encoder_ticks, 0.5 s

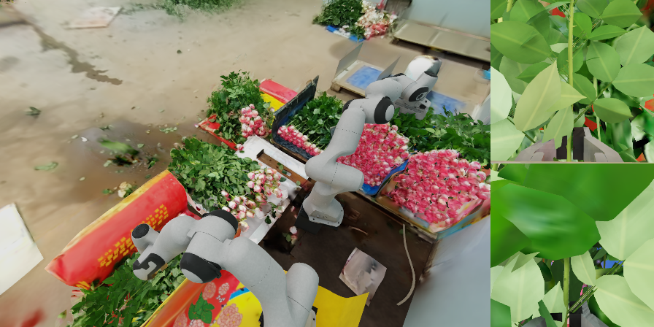R joints -87 47 -41 -70 29 106 23, -286 -964 345, 0 1 -100, -97 25 1, 5. L joints -5 47 10 -104 1 152 -30, 643 347 89, 4 14 -99, 97 -25 0, 5. Camera 96 419 1251, 28 -55 -79, -89 -45 0
1063,2584,1586,1254,2383,3258,2311,5,1993,2583,2163,869,2063,3783,1712,5

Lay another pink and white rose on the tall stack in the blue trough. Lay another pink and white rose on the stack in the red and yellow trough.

1063,2580,1589,1248,2385,3262,2308,3,1994,2583,2163,869,2063,3783,1712,3
